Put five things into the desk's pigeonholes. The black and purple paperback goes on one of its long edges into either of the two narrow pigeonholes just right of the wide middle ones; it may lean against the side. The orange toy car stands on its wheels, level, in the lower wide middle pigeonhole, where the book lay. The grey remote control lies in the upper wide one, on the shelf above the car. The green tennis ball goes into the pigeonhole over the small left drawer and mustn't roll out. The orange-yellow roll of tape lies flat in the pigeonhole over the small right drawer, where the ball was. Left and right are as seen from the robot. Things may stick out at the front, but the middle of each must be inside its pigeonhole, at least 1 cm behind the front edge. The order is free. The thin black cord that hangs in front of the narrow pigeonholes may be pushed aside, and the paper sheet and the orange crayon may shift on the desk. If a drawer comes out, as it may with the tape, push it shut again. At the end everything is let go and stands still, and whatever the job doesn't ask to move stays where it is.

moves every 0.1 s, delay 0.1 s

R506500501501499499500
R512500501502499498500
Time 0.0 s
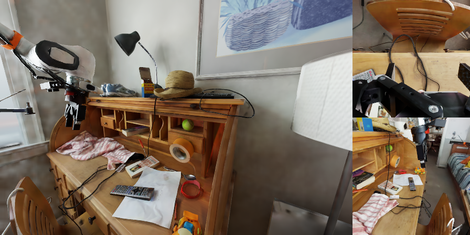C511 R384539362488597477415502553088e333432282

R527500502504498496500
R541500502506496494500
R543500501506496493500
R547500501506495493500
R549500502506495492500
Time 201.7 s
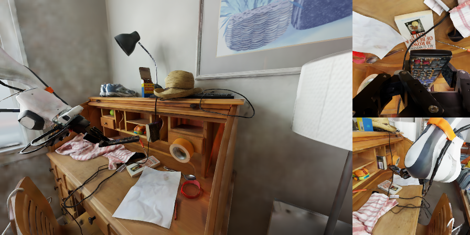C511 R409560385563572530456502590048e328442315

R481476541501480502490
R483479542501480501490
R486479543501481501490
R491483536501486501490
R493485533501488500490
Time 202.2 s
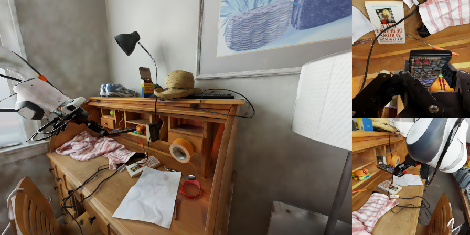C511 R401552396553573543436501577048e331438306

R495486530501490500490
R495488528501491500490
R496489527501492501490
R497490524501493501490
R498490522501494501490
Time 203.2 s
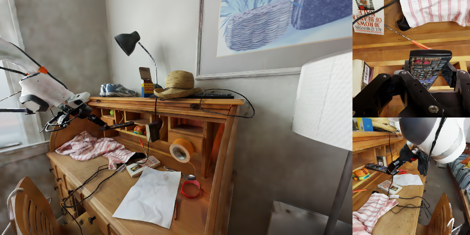C511 R397547405546573551425501566048e332437303

R500492518502497500490
R501494515
R502496513
R502496513
R502496513
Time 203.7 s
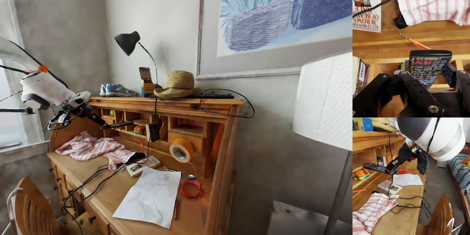C511 R396546407545573552423502564048e331437303

R502497511
R502498508
R501500505
R501502502
R501503501
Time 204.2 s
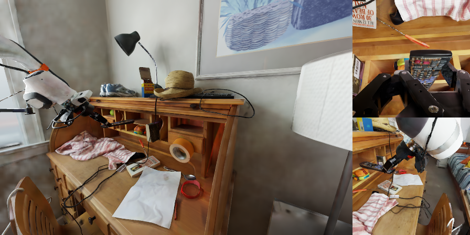C511 R397544410543572554422500563048e332437303

R501503500
R501503500
R501502500
hold
hold
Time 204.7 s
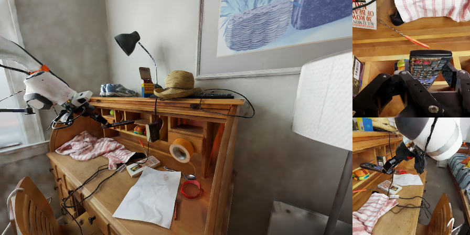C511 R397545410544572554422500563048e331437304

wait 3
R503498502
R506498506501500500490
R512497514502500499490
R517498521503499499490
R522501527
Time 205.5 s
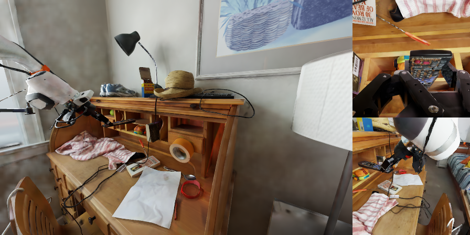C511 R399543413544571555422500563048e331438306

R525506528
R527508530
R528506535
R528505537
R527505537
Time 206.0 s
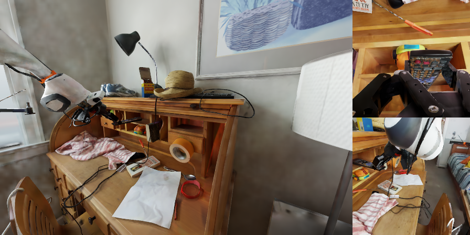C511 R407543422544570556422499562048e332441313

R520505528
R519506525
R517506522
R516505519
R515504516
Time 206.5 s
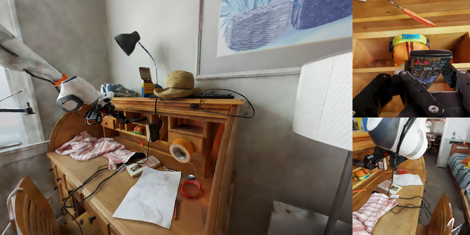C511 R414544432544570556422499563048e331446321

R514504514
R512504512
R511504511
R509504509
R508505508
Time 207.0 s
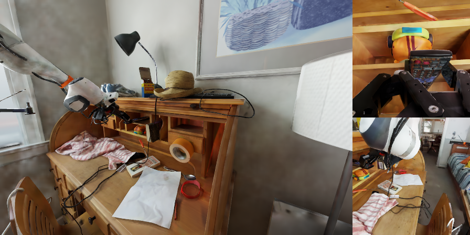C511 R417545436545570556422500563048e332449326

R507506508
R507506507
R505506506
R503505504
R502504503
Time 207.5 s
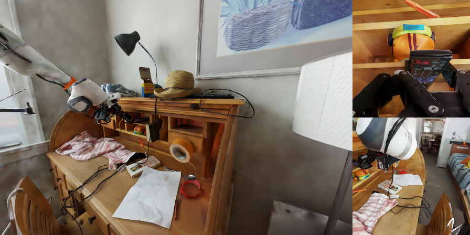C511 R419546438545570556422500563048e332451328

R501503503
R500503502
R500503502
R500503501
hold
